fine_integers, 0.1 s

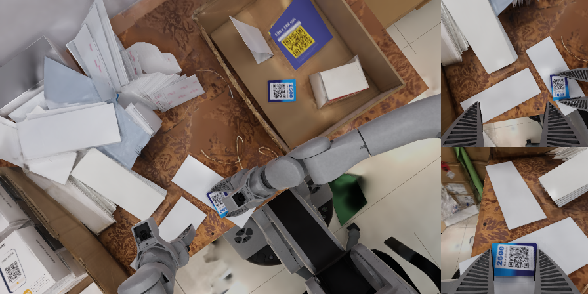R 403 162 28, 2 57 -82, 100 -3 0, 75. L 411 315 161, 8 -2 -100, -16 -99 0, 112. Camera 487 107 1050, 5 -3 -100, -57 -82 0
40307,16180,2846,-19039,-18509,-5978,7477,41142,31541,16112,31197,-2534,1319,11204

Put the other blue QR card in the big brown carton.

40648,16140,4766,-19048,-18490,-6076,6936,41133,31526,16108,31195,-2541,1310,11308
